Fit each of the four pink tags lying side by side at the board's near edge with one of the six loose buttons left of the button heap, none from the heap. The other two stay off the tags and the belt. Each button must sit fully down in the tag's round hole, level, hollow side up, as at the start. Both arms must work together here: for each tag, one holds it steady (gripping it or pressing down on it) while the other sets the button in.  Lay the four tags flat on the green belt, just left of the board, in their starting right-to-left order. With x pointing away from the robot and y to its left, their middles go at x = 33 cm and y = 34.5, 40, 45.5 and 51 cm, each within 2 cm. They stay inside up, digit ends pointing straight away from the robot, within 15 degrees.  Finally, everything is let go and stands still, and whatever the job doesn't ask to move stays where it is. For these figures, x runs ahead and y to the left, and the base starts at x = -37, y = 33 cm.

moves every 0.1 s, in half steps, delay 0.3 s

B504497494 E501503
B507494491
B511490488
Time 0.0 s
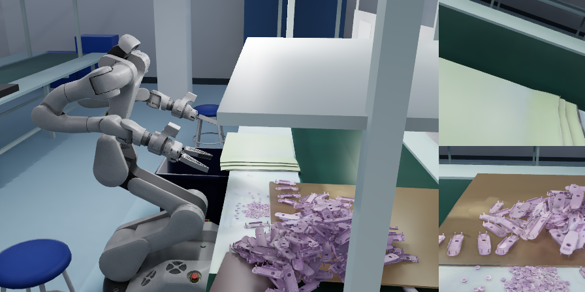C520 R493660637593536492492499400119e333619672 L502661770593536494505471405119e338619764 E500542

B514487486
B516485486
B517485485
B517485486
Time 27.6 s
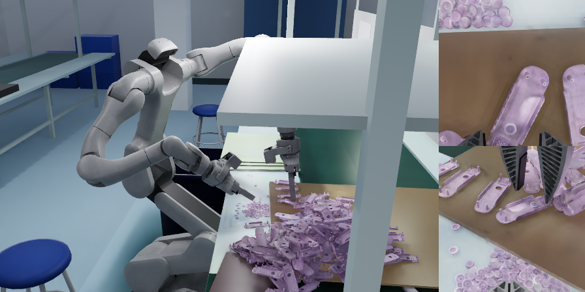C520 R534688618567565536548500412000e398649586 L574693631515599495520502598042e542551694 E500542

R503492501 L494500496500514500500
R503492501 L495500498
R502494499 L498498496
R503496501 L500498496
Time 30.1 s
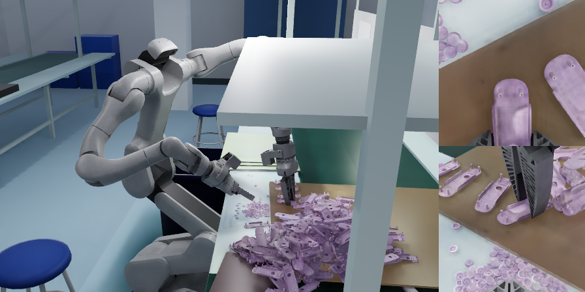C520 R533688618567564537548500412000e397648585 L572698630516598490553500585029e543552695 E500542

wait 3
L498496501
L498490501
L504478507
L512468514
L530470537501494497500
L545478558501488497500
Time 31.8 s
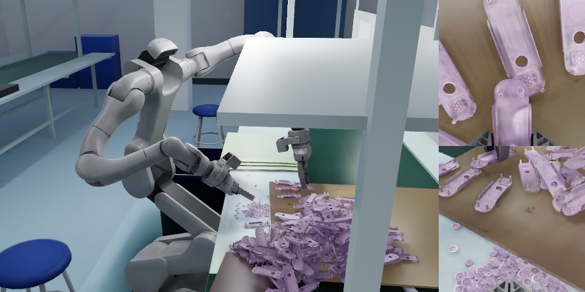C520 R533688618567564537548500412000e397648585 L592693659517598494536499593029e546550715 E500542

L575506596499480498500e509530545
L568522596500480500500
L551538571500486500500
L536550554500492500500
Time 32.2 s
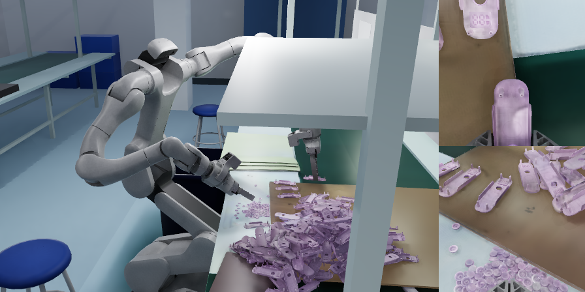C520 R533688618567564537548500412000e397648585 L608693679519598497523499597029e547553724 E500542

L517544529
L505530515
L502516504
L503506501
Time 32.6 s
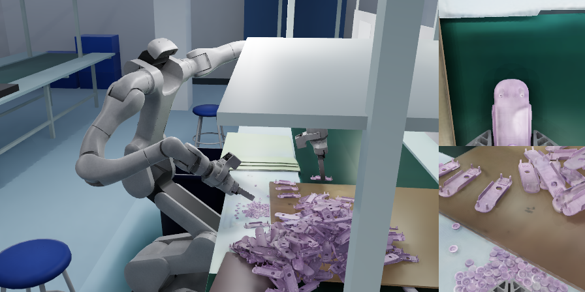C520 R533688618567564537548500412000e397648585 L617700692519598497514500599029e549559726 E500542

L504500498502500499511
L505498497502500499511
L505498497502500499507
L504498498
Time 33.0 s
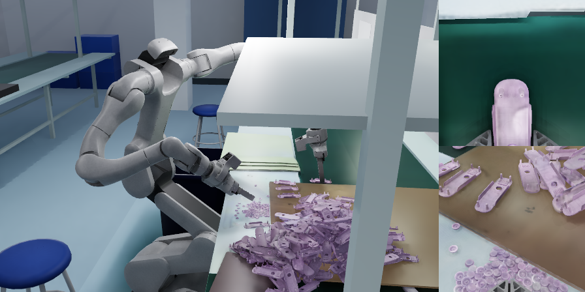C520 R533688618567564537548500412000e397648585 L617703693518598498514500599030e550562726 E500542

Le501504506
hold
L498504505
hold
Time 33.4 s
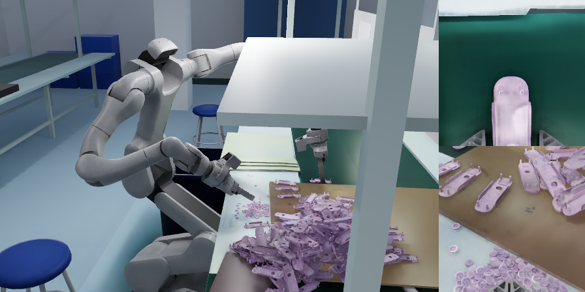C520 R533688618567564537548500412000e397648585 L618703693519598498514499599038e550562725 E500542

hold
hold
hold
hold
hold
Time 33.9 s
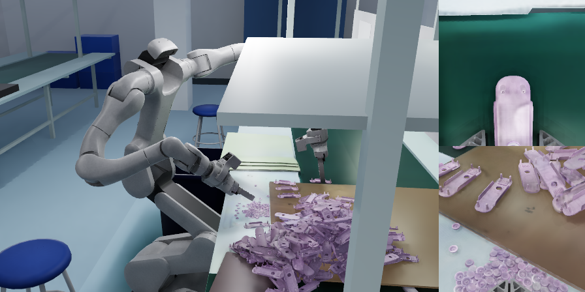C520 R533688618567564537548500412000e397648585 L617703693519598499514499599038e550562726 E500542

hold
L500488500
L500476500
L496456493498494501500
L490440489499486503500
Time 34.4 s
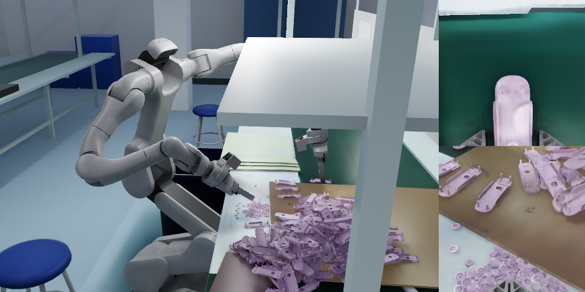C520 R533688618567564537548500412000e397648585 L617703693519598499514499599038e550562726 E500542

L473444478503460505500
L460454464504436507500
L436474449508412507481
L419490442513396509481e503498445
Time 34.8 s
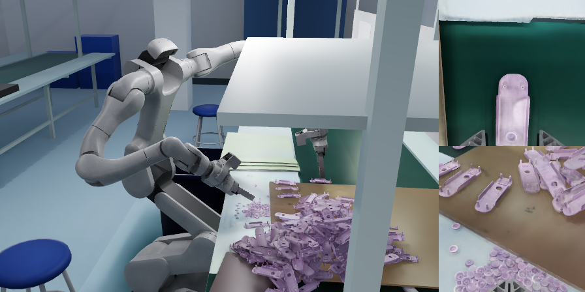C520 R533688618567564537548500412000e397648585 L615695693516599501505498600038e548558727 E500542

L398500435517384507492
L382506434521378505500
L369506431520370499500e496516390
L358506426518362495500e493528392
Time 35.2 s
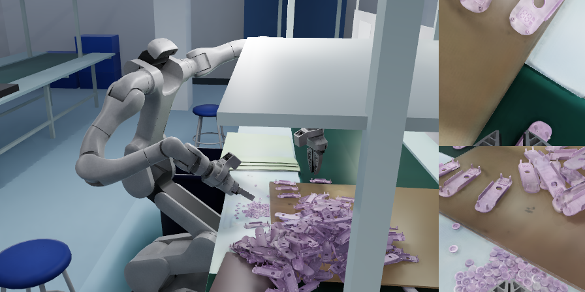C520 R533688618567564537548500412000e397648585 L603690683507599513450492586017e548555721 E500542

L347506427513354491500e500546420
L337506430513348489500e482518406
L324504443507360492500e482500433
L308494442505370493500e469458444
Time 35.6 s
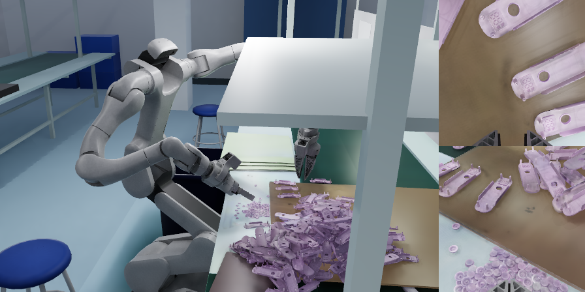C520 R533688618567564537548500412000e397648585 L588690668496599517408490537019e548557708 E500542

L286484440501394493500e468434467
L274474434499408489500e468424485
L283486439496422488500e475436495
L300500453497430486500e483456497
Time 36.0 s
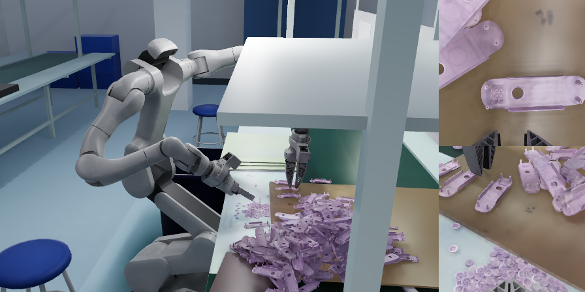C520 R533688618567564537548500412000e397648585 L575694656493600507400494493019e547558701 E500542

L337510483505440488500e490474498
L378518512511452490500e496490496
L428516530513470494500
L472508521507490496500
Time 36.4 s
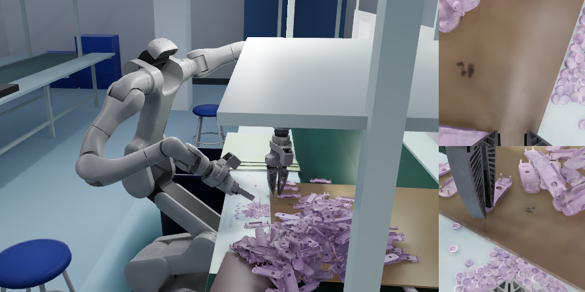C520 R533688618567564537548500412000e397648585 L555696641495600495404494473019e545553700 E500542

L498502505
L500500504
L499500507
L499500507
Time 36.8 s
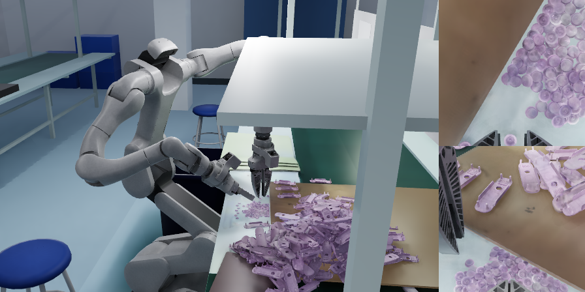C520 R533688618567564537548500412000e397648585 L542698643499600499410499457019e544552699 E500542

L501500506
hold
hold
hold
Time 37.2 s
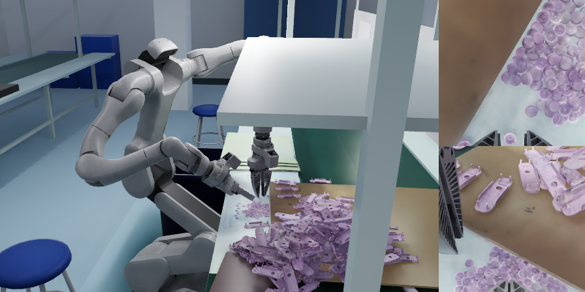C520 R533688618567564537548500412000e397648585 L542698644499600500410499457019e544552699 E500542

L501506502
L501510502
L503512501
L502512499
L499512498
L499512498
L497510499
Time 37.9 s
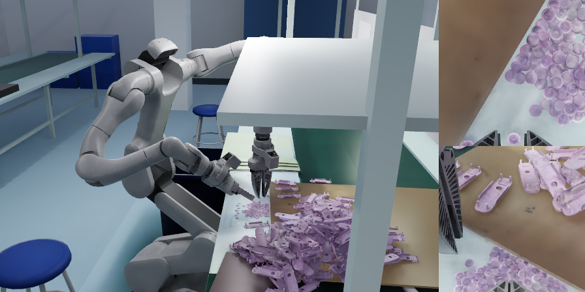C520 R533688618567564537548500412000e397648585 L543699644500600500410500457019e544553699 E500542

L497506499
L497504499
hold
hold
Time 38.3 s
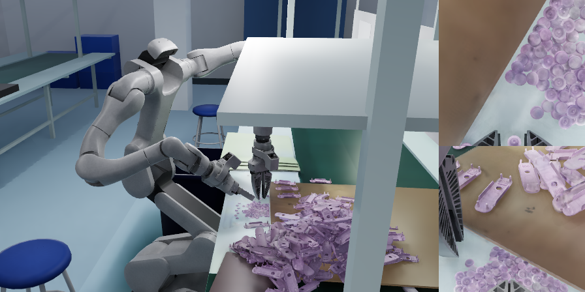C520 R533688618567564537548500412000e397648585 L543700644500600500410500457019e544554698 E500542

hold
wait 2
L500500500500500500490
L500500500500500500490
hold
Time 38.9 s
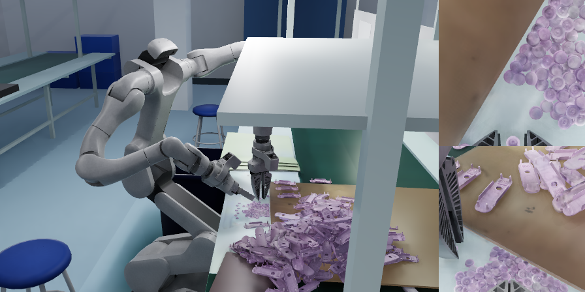C520 R533688618567564537548500412000e397648585 L543701644500600500410500457019e545554698 E500542

hold
hold
hold
hold
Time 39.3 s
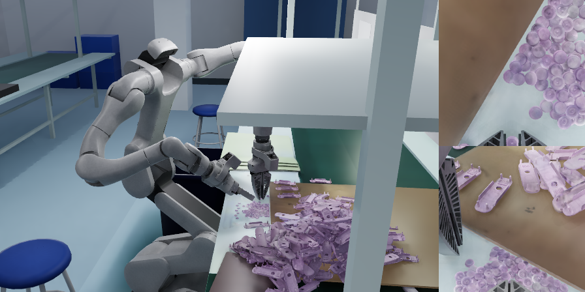C520 R533688618567564537548500412000e397648585 L543701644500600500410500457010e544554698 E500542

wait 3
L502490499
L502480499
R504500509 L514466502504506504500
R509500518 L530456505508510507500
R525498537 L564462506512520510500
R540496549497504499500 L585474509514526511500
R564492557 L589494518511528508500
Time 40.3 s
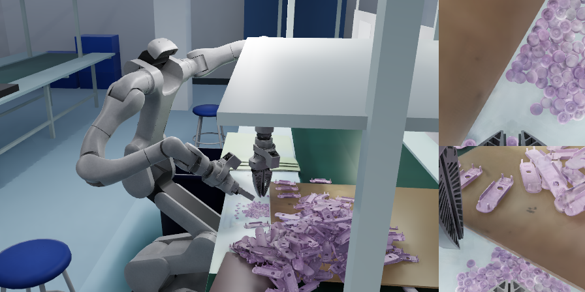C520 R534688619567564537548500413000e399649586 L544697645498600502409498459010e544553698 E500542

R582488562499504498500 L584504520503528505500
R594494558 L582514521493526499500
R598500558500504496500e598518536 L588516519486526494500e511488539
R604512555501504497500 L555514506486518494500e503480528
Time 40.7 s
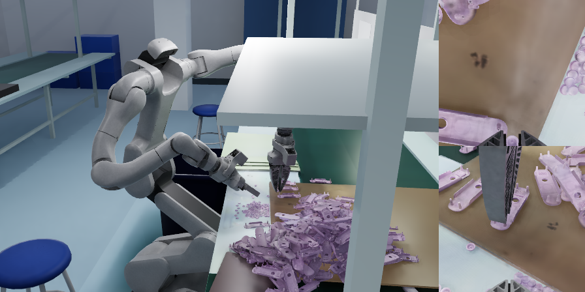C520 R541689631567565536547500412000e409654591 L561692645495600508403496477010e544556693 E500542

R611518556501504497500 L534500492488510495500
R585510536 L516498492495504498500
R549502518 L506498499
R521502503
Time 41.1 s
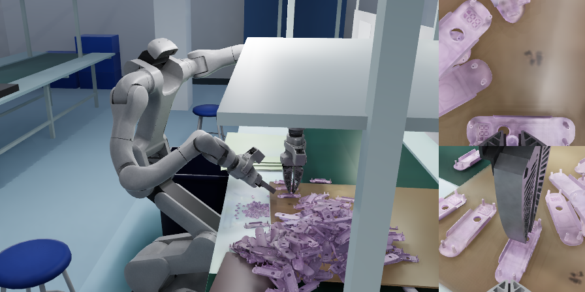C520 R559693643567565535545500411000e427658598 L575696648499600501400499492010e545557698 E500542

R509500500
R504500498
hold
hold
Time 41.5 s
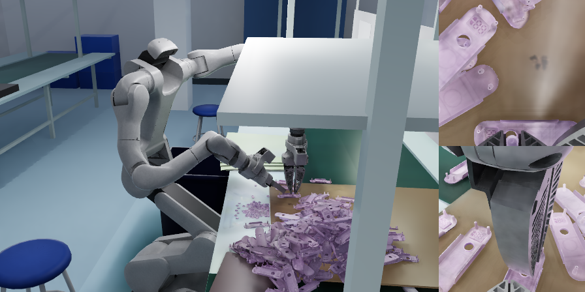C520 R568694647568564534545500411000e435658602 L576696647499600500400499493010e546556699 E500542

R504506498 L501502502
R502512499 L502506504
R500510500 L501506502
R500510500 L501508502
R500512500 L501510502
R499510498 L501508502
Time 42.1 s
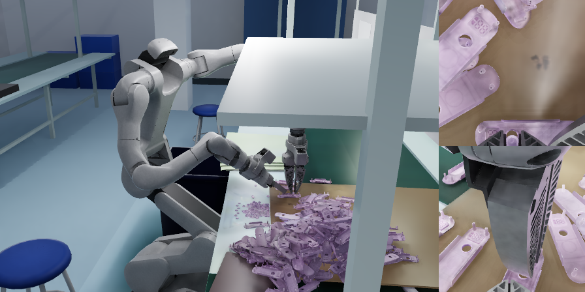C520 R569695647569564534545500410000e435658602 L576696647499600500400499493010e546556699 E500542

R497508499 L503508501e495496489
R497508499 L503508501e495496489
R497510499e499496485 L501502493
R497508499e498496483 L500504496
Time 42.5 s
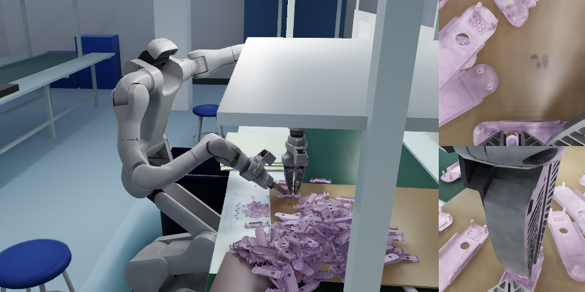C520 R569696647569564534544499410000e435658602 L576697648499600500400499493010e546557699 E500542

R498504496 L501504497
R496504497 L500506500
R496504500 L498504501
R496504502
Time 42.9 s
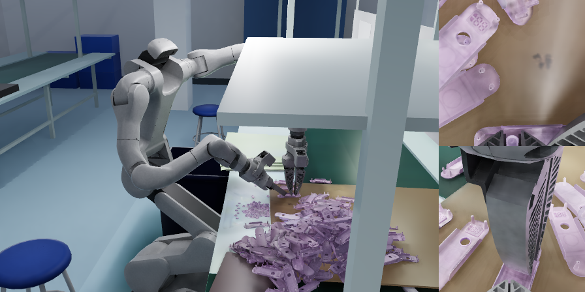C520 R569697647569564534544499410000e434658600 L576698648499600500400499493010e545557698 E500542

R497504504
R497504504
R497504504
R496504502
R496504502
R498502501
hold
L501500502500496500500
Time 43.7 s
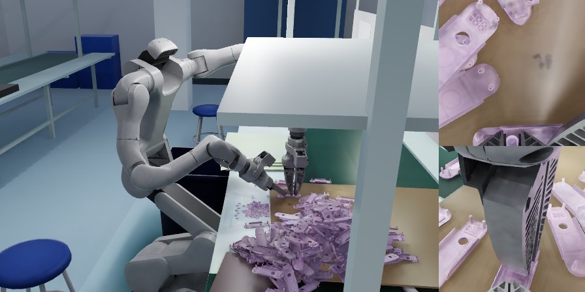C520 R569697647569564534544499410000e434658600 L576698648499600500400499493010e545557698 E500542

L501500506500492500500
L501498506500494500500
L500498504
hold
L498500501
L498502501
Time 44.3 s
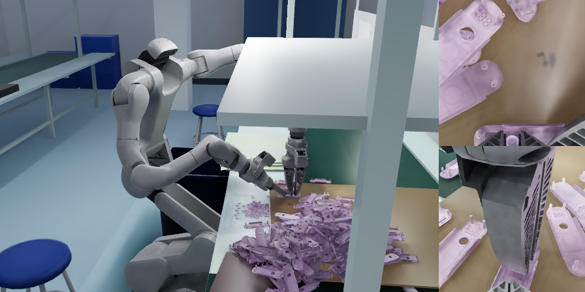C520 R569697647569564534544499410000e434658600 L576699648499600499401499490010e546557699 E500542

L499504503
hold
hold
hold
hold
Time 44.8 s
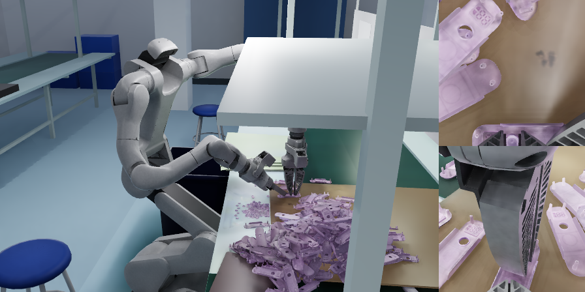C520 R569697647569564534544499410000e434658600 L576699648499600500401499490010e546557699 E500542

L502502499
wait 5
L502500499500500500509
L502500499500500500509
L502502499500500500507
L502502499501500497505
hold
L504502500
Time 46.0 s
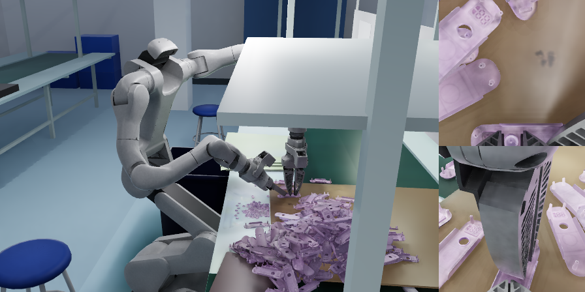C520 R569697647569564534544499410000e434658600 L576699648498600500401498489013e546557699 E500542

L504502500
L504500500
L504500500
L504498500
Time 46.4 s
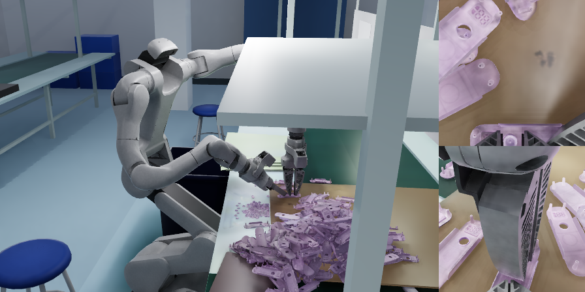C520 R569697647569564534544499410000e434658600 L575699648499600500401499489015e546557699 E500542

L504496500
R500500500 L504490500
R503496501 L504484500
R500484500 L504480500500508500500
R497472499 L502478499502514499500
R487466493e502494481 L502476499503536496500e486468489
R478466491e490494476 L500476496504558496500
R436464480 L496480488506576495526
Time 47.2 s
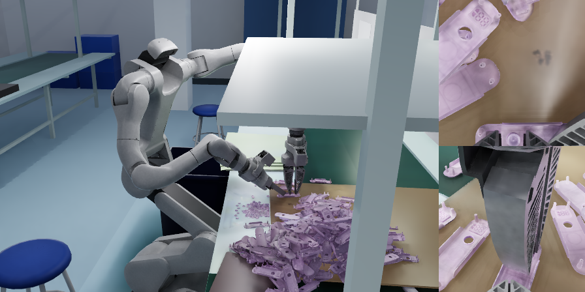C520 R567697648568565534545500411000e434658600 L576696649499600501400499492017e545555699 E500542

R394462481499498498500 L494490487507584492526
R381478490 L491496491508588494514e488476499
R391494492498496501500 L489496492509588496500e493480504
R411500496e414478463 L489498496509586496500
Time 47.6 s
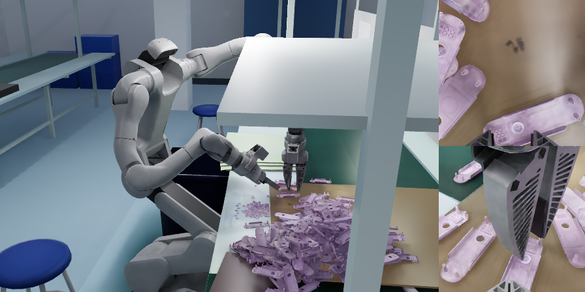C520 R558689646569564534545500411000e429657596 L577693649505600505406503534035e542549697 E500542

R427500497500496500500e425470457 L489498496509586496500
R454498489 L489498496509582496500
R470500495 L488500499509576496500
R487496497 L490502498505554497500
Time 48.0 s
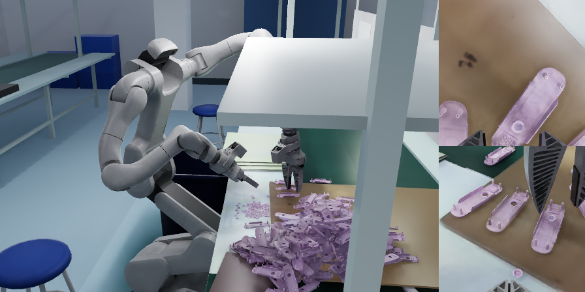C520 R538688646567565536547500412000e411655592 L577693648513599505443503582042e540545696 E500542

R498494496e498488479 L493502499504536498500e501498506
R504492498e504490480 L498500501502518499500e504502507
R510494493 L495502503
R507494496 L495502503
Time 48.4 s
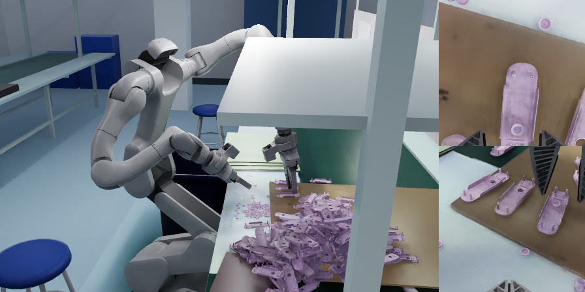C520 R532688645567565537548500412000e404652588 L576693648519598503485500599042e538542695 E500542

R507492496
R507494496
R505496497
R503496496
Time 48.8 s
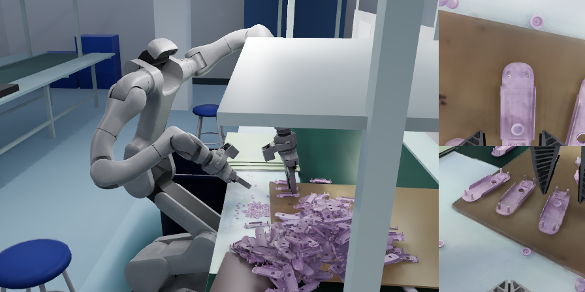C520 R532688645567565537548500412000e404651586 L576694648519598502489500599042e538542696 E500542

hold
hold
hold
hold
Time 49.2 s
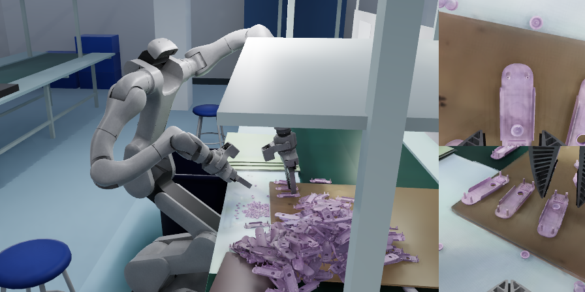C520 R533688645567564537548500412000e404651586 L575694648519598502490500599042e538542696 E500542

L495504503
L489508505
L494514505
L501518502
L504520500
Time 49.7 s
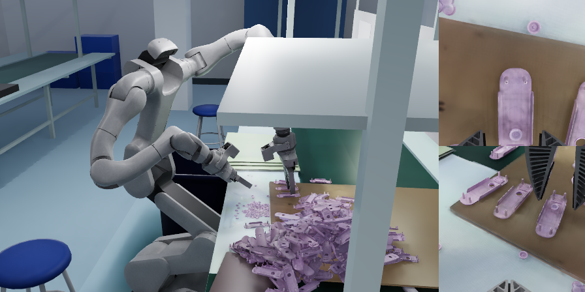C520 R533688644567564536548500412000e404651586 L574694648518598502490499600042e539543696 E500542

L504520500
L506514499
L506508499
L506504499499500498484
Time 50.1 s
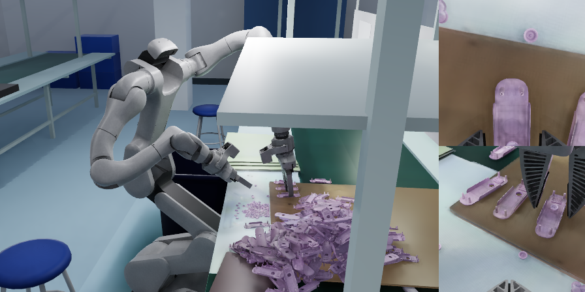C520 R533687644567564536548499412000e404651586 L573697649518598502490499600042e539544695 E500542

L506502499499500498484
L504500500501498497493
L504500500
hold
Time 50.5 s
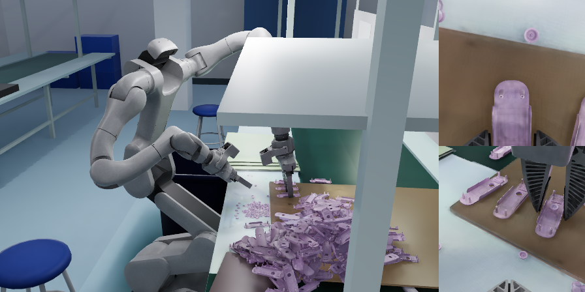C520 R533687644567564536548500412000e404651586 L573699649518598502491499600031e539545695 E500542

hold
hold
hold
hold
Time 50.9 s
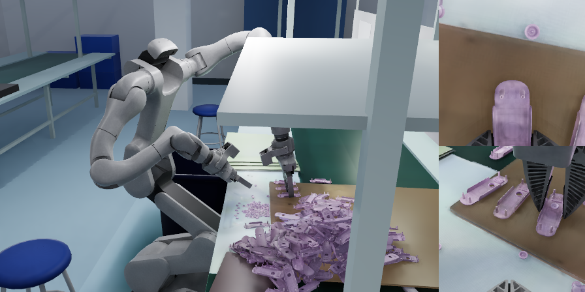C520 R533687644567564536548500412000e404651586 L574699649519598503490499599029e539545695 E500542

hold
L500494500
L500488500
L504478504500502500500
L511470508
L528472533498504501500
L542478553500506500500
L556486572498508501500
L568492582498510501500
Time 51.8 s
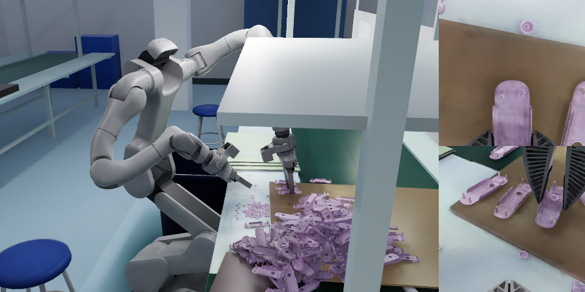C520 R533687644567564536548500412000e404651586 L575695651519598503491499600029e539543697 E500542

L574494588498510501500e522512583
L574494588498510501500e523518589
L571500596499508503500
L570502599499508503500
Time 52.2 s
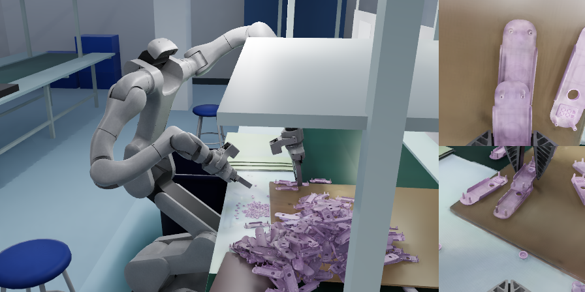C520 R533687644567564536548500412000e404651586 L587693666519598502497499600029e541541708 E500542

L570498595498508501500e512530572
L573498596500510500500e510536573
L564516596499508503500
L558528589499506503500
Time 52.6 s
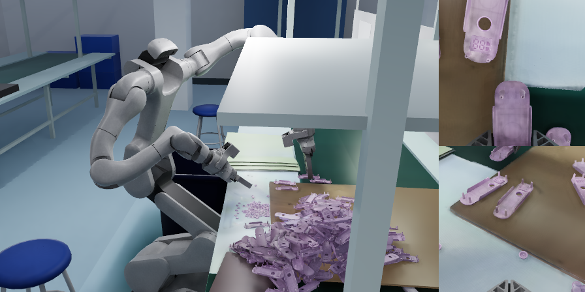C520 R533687644567564536548500412000e404651586 L602693684519598500504499600029e544545721 E500542

L544542570501504502500
L530552555501504502500e516556514
L511544530e511546517
L493538521
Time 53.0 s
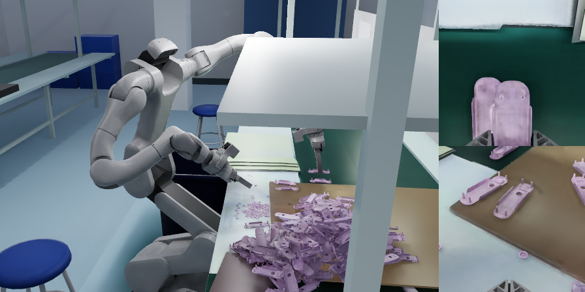C520 R533687644567564536548500412000e404651586 L616695701520598498510500599029e546553729 E500542

L492520506
L500508500
L504502498500500500511
L504500498500500500511
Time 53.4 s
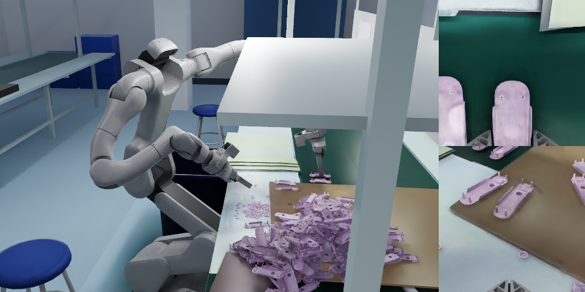C520 R533687644567564536548500412000e404651586 L618703707519598499512499599029e548560731 E500542

L501498497500502500507
hold
hold
hold
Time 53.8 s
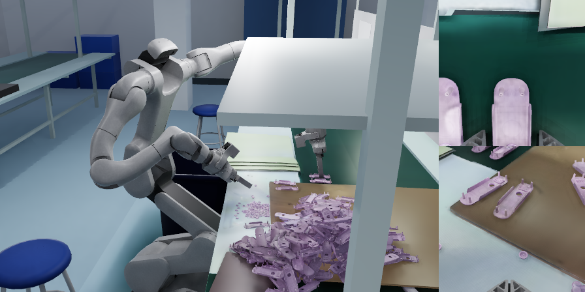C520 R533687644567564536548500412000e404651586 L619704707519598499511499599038e549560730 E500542

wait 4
L500488500
L500478500
L496458500500492500500
L489444501498484501500
L466446490495456507500
